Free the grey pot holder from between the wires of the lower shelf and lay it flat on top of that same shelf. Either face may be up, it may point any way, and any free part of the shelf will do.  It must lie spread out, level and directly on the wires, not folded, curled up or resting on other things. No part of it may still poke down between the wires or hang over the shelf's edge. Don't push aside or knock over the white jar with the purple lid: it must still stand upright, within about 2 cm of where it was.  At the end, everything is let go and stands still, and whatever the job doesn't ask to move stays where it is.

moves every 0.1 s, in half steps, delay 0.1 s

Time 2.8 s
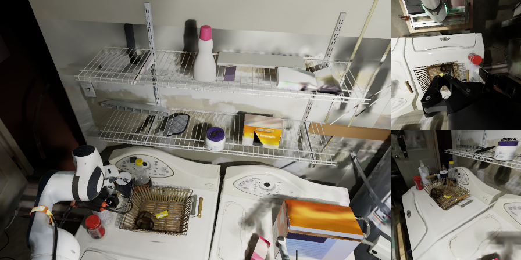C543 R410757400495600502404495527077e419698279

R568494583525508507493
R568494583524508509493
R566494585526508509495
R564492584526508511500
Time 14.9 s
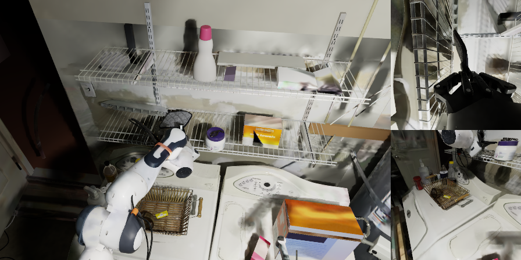C543 R485742507493515599499401515006e437704348

R524538474488502484495
R519530478489502487495
R516528480489502489495
R514526481489500489495
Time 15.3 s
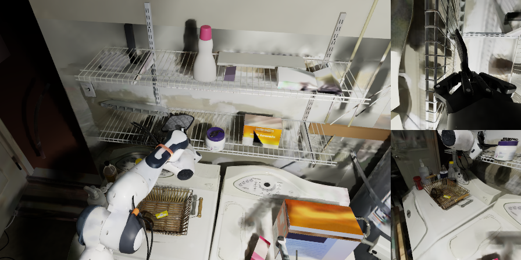C543 R487745505494518598494402517006e438704347

R514528481489500489495
R516530482489500489495
R516530482489500489495
R515528483489500489495
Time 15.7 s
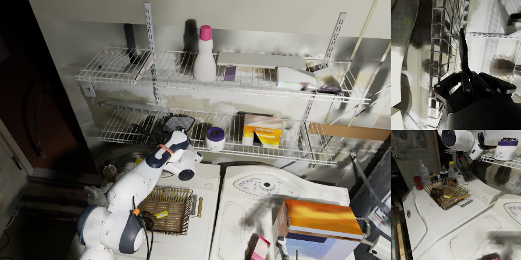C543 R488747504494520598490402519006e438704347

R513522485490502491495
R510518488491502493495
R508514488493502494495
R508514488493502494495
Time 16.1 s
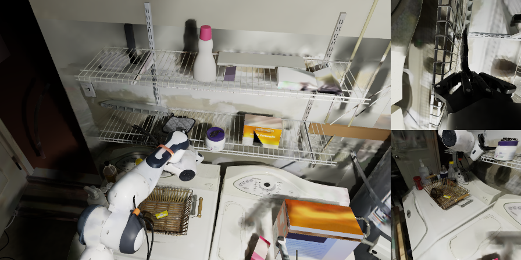C543 R489748504494521598489403520006e438704348

R508514488493502494495
R508514488493502496495
R507512490493502496495
R503506490495502496495
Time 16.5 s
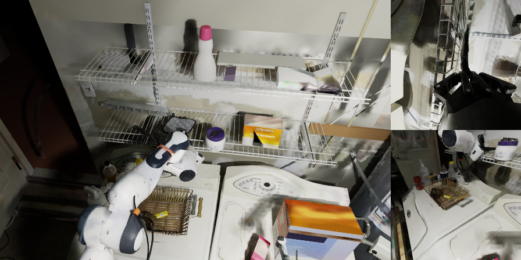C543 R490750503495523597487403522006e438704348

R500502494
R497500495
R497498495
R497498495
